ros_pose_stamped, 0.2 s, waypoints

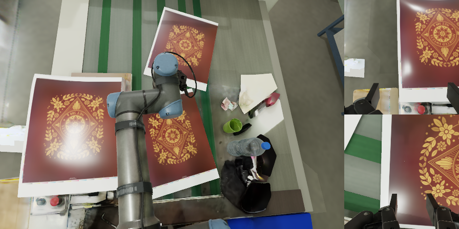R 735 -265 160, 2 -2 -100, -96 -29 -1, 40. L 373 266 440, 51 1 -86, -1 -100 -2, 88. Camera 451 -201 923, 25 -15 -96, -5 -99 14
right_pose: {position: {x: 0.7345, y: -0.2650, z: 0.1598}, orientation: {x: 0.803, y: -0.596, z: 0.015, w: 0.003}}
right_gripper: {position: 0.0398}
left_pose: {position: {x: 0.3735, y: 0.2657, z: 0.4404}, orientation: {x: -0.964, y: 0.006, z: -0.265, w: 0.009}}
left_gripper: {position: 0.0876}

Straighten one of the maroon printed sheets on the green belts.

right_pose: {position: {x: 0.7807, y: -0.2662, z: 0.0905}, orientation: {x: 0.779, y: -0.627, z: -0.001, w: 0.005}}
right_gripper: {position: 0.0395}
